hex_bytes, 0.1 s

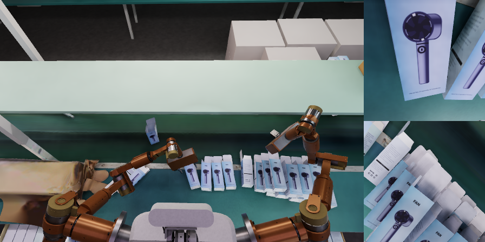R 429 930 484, 1 96 28, 79 -18 59, 84. L 8 1196 461, 30 95 -13, 93 -26 25, 84. Camera 1311, -2 83 56, 100 2 0

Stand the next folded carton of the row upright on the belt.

8008008008008008000097EF811809800800800025
